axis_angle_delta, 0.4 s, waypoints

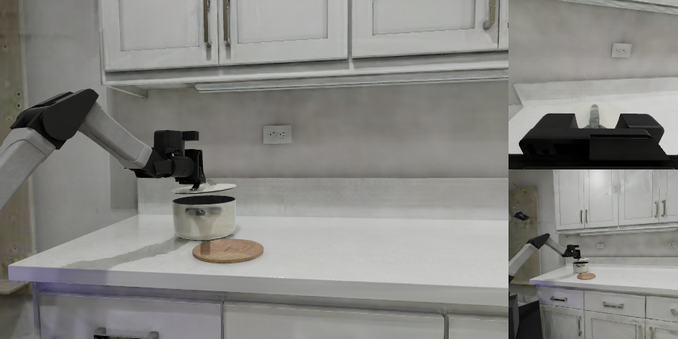R 606 269 172, 84 55 -6, 55 -84 1, 19. Camera 77 -652 270, 63 78 -6, 78 -63 -1

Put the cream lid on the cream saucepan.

position: 0.1 0.2 -3.4; rotation: -0.39 0.92 0.00 3.1; gripper: 0.0
